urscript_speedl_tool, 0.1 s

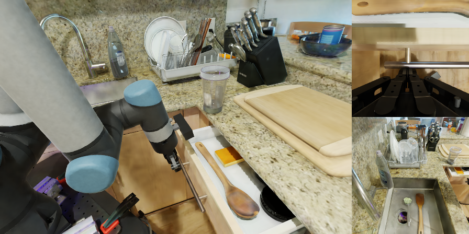R -25 441 387, 22 97 8, 31 0 -95, 1. Camera 509, -3 54 84, 100 6 0

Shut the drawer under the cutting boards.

speedl(in_tool([0.057, 0.000, 0.020, 0.00, 0.19, 0.00]), a=5)
rq_move(254)
